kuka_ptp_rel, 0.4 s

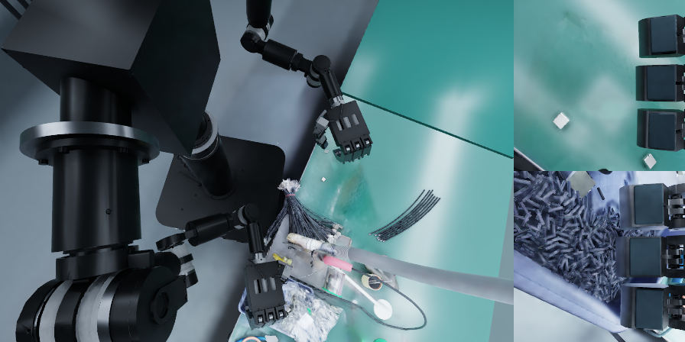R joints 98 -91 -103 -39 88 -106 -68, 324 -455 16, -12 -19 -97, 28 94 -22, 14, tips -112 -71 126, -91 -88 120, -67 -106 120, -45 -125 114. L joints -82 -77 -96 92 -87 -46 -84, 453 88 103, 0 12 -99, 92 -38 -5, 31, tips -112 68 129, -101 102 127, -78 123 128, -54 140 120. Torso joints 42. Base. Camera 253 -315 920, -6 31 -95, 98 19 0

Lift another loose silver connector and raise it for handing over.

R: PTP_REL {A1 0.01, A2 0.00, A3 0.00, A4 0.40, A5 0.20, A6 0.00, A7 0.57}
R: GRIP(13.3)
L: GRIP(30.4)
